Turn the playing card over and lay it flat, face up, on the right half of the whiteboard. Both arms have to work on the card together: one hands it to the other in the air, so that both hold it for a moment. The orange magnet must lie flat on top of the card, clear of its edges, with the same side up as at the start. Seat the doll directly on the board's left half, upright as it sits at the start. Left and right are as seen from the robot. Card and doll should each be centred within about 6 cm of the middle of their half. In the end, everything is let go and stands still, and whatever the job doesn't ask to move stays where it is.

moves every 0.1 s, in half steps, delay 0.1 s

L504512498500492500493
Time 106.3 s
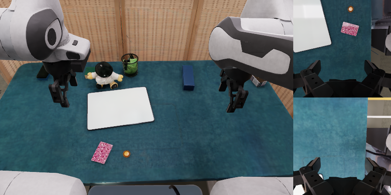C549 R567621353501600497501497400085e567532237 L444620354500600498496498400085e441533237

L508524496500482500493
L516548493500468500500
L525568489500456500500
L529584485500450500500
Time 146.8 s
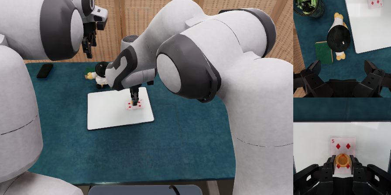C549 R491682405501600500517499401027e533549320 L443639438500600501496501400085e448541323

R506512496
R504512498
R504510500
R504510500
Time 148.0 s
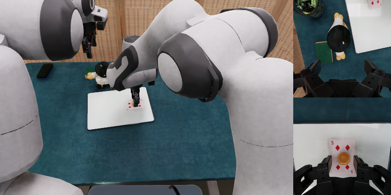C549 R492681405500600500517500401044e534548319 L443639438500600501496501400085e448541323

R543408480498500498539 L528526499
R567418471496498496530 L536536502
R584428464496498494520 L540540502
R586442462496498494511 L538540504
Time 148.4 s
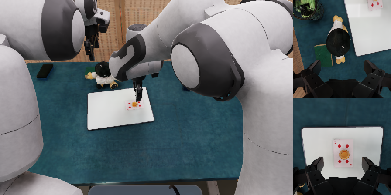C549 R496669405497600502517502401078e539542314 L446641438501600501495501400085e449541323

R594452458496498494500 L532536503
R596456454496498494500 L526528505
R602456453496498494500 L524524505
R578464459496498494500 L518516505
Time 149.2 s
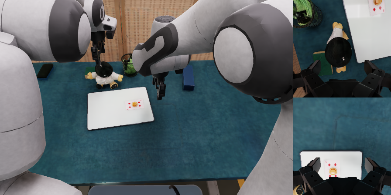C549 R518658399498600502517502401085e552532303 L452647438501600501493501400085e451543325

R578464461496498496500 L510508502
R582462460496498496500 L510508502
R590458458496498496500 L508506504
R574464463496500496500 L508506504
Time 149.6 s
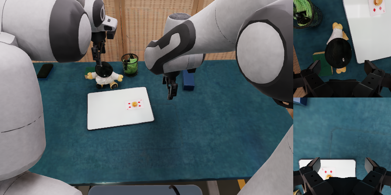C549 R529655396498600502517502401085e557529298 L452648438501600501494501400085e451543325

R578462461496500496500 L506506504
R580462460496498496500 L504504504
R590460458496498496500 L502502504
R574466463496498496500
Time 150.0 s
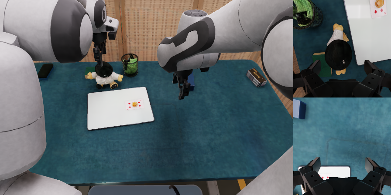C549 R539650393499600502517502401085e563527292 L453649438501600501496501400085e451543325

R576464461 L498498504
R578464459 L498498504
R584462458 L498498504
R572466463 L498498502
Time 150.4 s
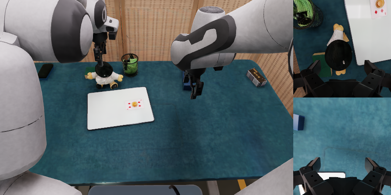C549 R550646389499600502517502401085e567525286 L454649438501600501496501400085e451543325

R566468465
R558472467
R553476468
R549478472
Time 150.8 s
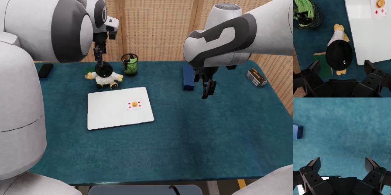C549 R558642387499600502517502401085e571525281 L454649438501600501496501400085e451543326

R543480474
R537482476
R533484477
R531486477
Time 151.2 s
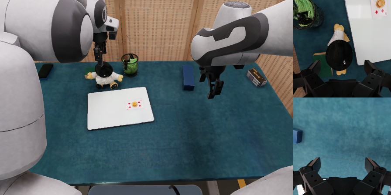C549 R563641385499600502517502402085e573525278 L454649438501600501496501400085e451543326

R527488479494500498500
R527488479494500498500
R529486479
R525488481
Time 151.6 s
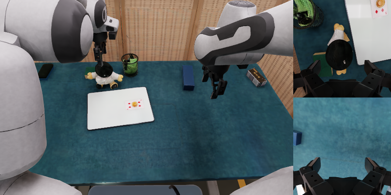C549 R565640384499600501517502401085e574525277 L453649438500600501496501400085e451543326

R521490483
R517492483
R513492485
R513494485
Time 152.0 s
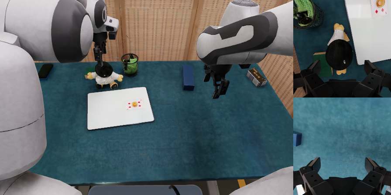C549 R566639384498600501517502401085e574525276 L453649438500600501496501400085e451543326

R513492485
R511492488
R506494492
R502496496
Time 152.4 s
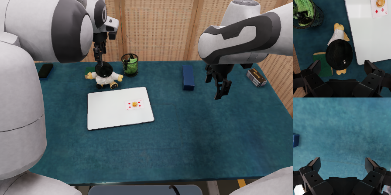C549 R568638382500600500518500402085e575525275 L453649438500600501496501400085e451543326

hold
R496502500
R496504500
R496502500
hold
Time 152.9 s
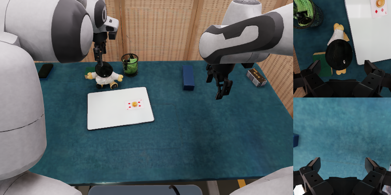C549 R568638382500600499518499402085e575525274 L453649438500600501496501400085e451543326

hold
hold
hold
hold
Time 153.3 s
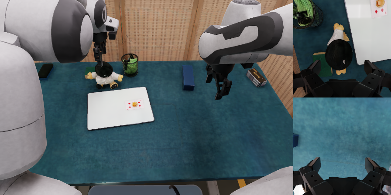C549 R568638382500600499517499402085e575525274 L453649438500600501496501400085e451543326

L500508504498498500500
L500516508498496500500
L499532514500490500500
L501546518500486500500
L501560518500488500500
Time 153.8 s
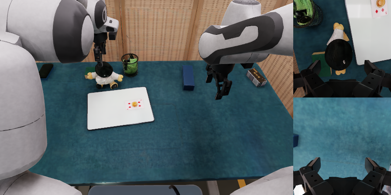C549 R568638382500600499517499401085e575525274 L453650438500600500498500400085e452544327

L503568518502492500500
L505572520504496498500
L505568518506496498500
L507554516506498496500
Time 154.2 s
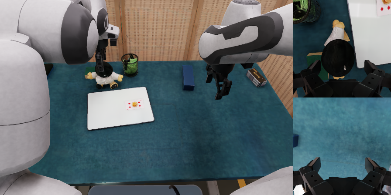C549 R568638382500600499517499401085e575525274 L452659438498600498501498400085e453548330

L509544514506498496500
L509536512506498494500
L510534510504498494500
L510532510506498494500
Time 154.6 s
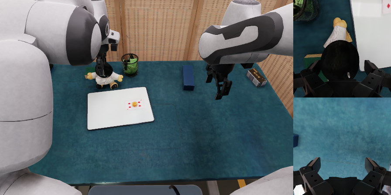C549 R568638382500600499517499401085e575525274 L452665439498600498501498400085e453550333

L510530510506498494500
L510524510506498494500
L510520510506498494500
L510516510506500494500
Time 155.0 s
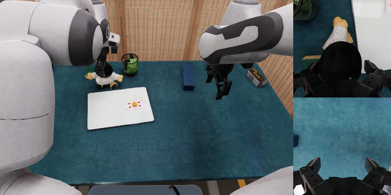C549 R568638382500600499517499401085e575525274 L452668439498600498502498400085e453552334

L510512510506500494500
L510510510506500494500
L510506510506500494460
L510504510506500494460
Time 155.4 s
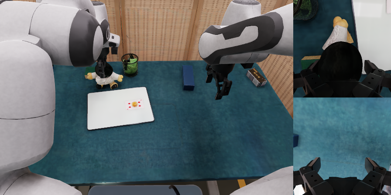C549 R568638382500600499517499401085e575525274 L452669439498600498502498400083e454552334

L508502506504500496460
L506500502502500498463
L506500500502502498471
L506502500502502498471
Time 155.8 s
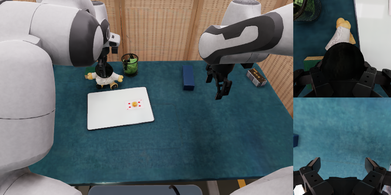C549 R568638382500600499517499401085e575525274 L453669440499600499503499400064e454552334

L506502500502502498471
L506502500
L504502500
L504502498
hold
L500502496
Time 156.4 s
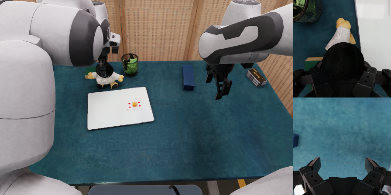C549 R568638382500600499517499401085e575525274 L453668441499600500502500400063e454552334

L500502496
L500502496
L500500496
L500500496
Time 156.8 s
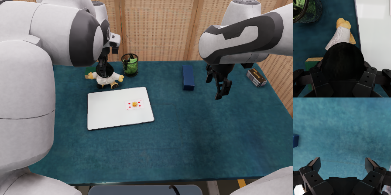C549 R568638382500600499517499401085e575525274 L453669441499600501502501400063e454552334

L500500496
L500500496
L500500496
L500476494
L500452494
L501426476
L500402458
L499408428
L500420406
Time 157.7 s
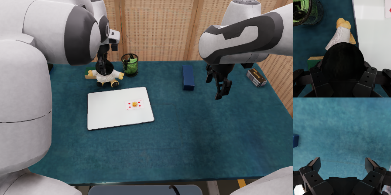C549 R568638382500600499517499401085e575525274 L454662439501600502502502400063e453548331

L498444412
L494464404496498504490
L492476402498498506490
L490482401500498506490
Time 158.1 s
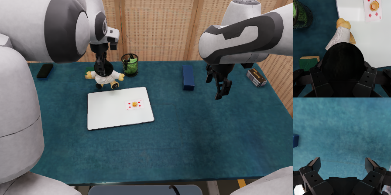C549 R568638382500600499517499401085e575525274 L455656428503600500501500400063e451540321

L491484397502496506490
L493482396502496506490
L492480406504494506490
L494486410504494506490
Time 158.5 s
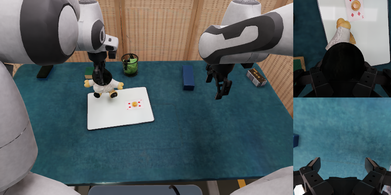C549 R568638382500600499517499401085e575525274 L456657413502600498500498400063e450534312

L494490420504494506490
L493494430504496504490
L492492452504496504490
L491500474504494504490
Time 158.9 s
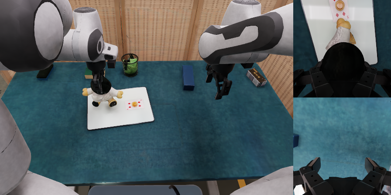C549 R568638382500600499517499401085e575525274 L456658401502600499500499400063e448530304

L490506490504494506490
L492512500504494506490
L492514506504496506490
L492514510502496506490
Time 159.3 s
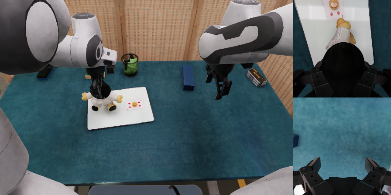C549 R568638382500600499517499401085e575525274 L456660398502600499500499400063e447529302

L493508512502496506490
L493510516502496506490
L493512518502496504490
L493512518502496504490
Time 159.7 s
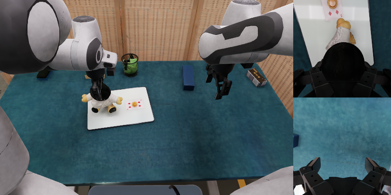C549 R568638382500600499517499401085e575525274 L456662397502600500500499400063e447529302

L493512516502496504490
L495510516502496504490
L495506516502496504490
L495502516502496504490
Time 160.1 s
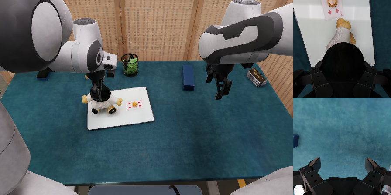C549 R568638382500600499517499401085e575525274 L455664397502600500500500400063e448530303

L495500518
L497498518
L497498518
L495498516
L495498514
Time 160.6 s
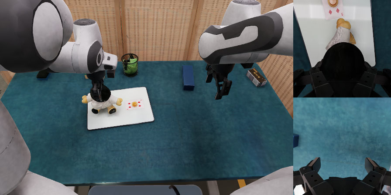C549 R568638382500600499517499401085e575525274 L455664397501600500501500400063e448530304

L495500512
L498500508
hold
hold
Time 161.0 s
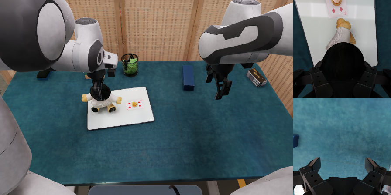C549 R568638382500600499517499401085e575525274 L455664399500600501502501400063e448530305

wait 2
L500498496
L500498496
L500498496
L500498496
L500498496
L500498496
L500504496
L500508496
L500512496
L500516496
L500516498
L500516498
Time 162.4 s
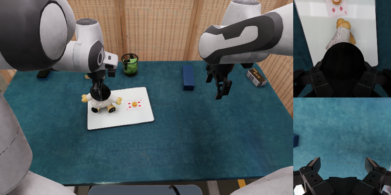C549 R568638382500600499517499401085e575525274 L455665399499600500502500400063e449531306

L500512500
L502508502
L502506502502500498522
L502504502502500498522
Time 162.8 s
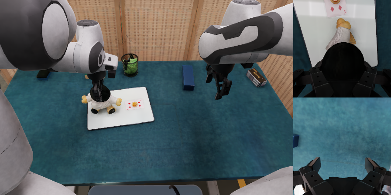C549 R568638382500600499517499401085e575525274 L455666399499600500502500400063e449531306

L502502502502500498522
L502500502502500498513
L502496502
L502492502
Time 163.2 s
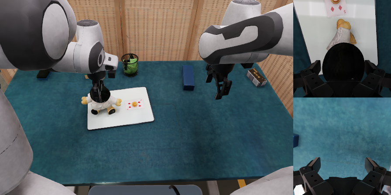C549 R568638382500600499517499401085e575525274 L455666399499600500502500400085e449531306

L502466502
L502440502
L500396498
L496360490
L491354480
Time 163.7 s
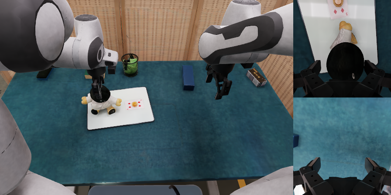C549 R568638382500600499517499401085e575525274 L455659400500600501502501400084e448530303

L485364469
L482394465
L482422463
L483450469
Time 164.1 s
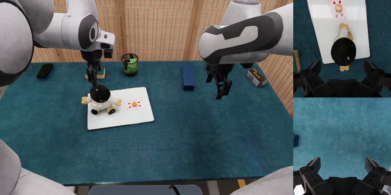C549 R568638382500600499517499401085e575525274 L454641399501600502502502400084e444526291

L487466473
L489480477
L491488480
L491492482
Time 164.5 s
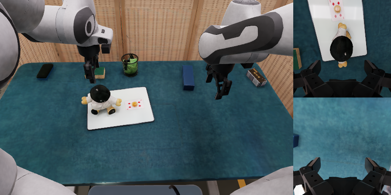C549 R568638382500600499517499401085e575525274 L454636397501600502502502400084e442525287

L491492482
L493492486
L495494488
L498496492
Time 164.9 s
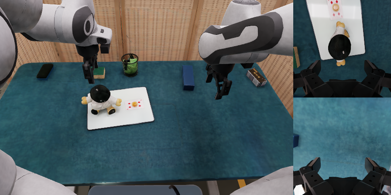C549 R568638382500600499517499401085e575525274 L452636396500600500502500400084e442525287

L500500496
hold
hold
hold
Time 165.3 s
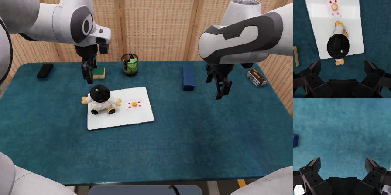C549 R568638382500600499517499401085e575525274 L452635395500600500502500400084e441525285

hold
hold
hold
hold
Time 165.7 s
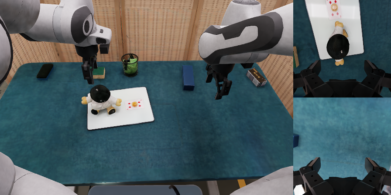C549 R568638382500600499517499401085e575525274 L452635395500600500502500400084e441525285

hold
hold
hold
hold
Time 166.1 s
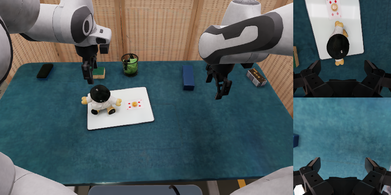C549 R568638382500600499517499401085e575525274 L452635395500600500502500400084e441525285

hold
hold
hold
hold
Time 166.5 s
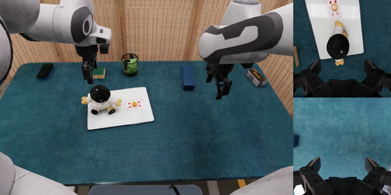C549 R568638382500600499517499401085e575525274 L452635395500600500502500400084e441525285

hold
hold
hold
hold
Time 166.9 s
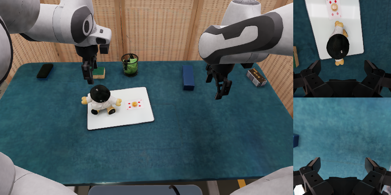C549 R568638382500600499517499401085e575525274 L452635395500600500502500400084e441525285

done
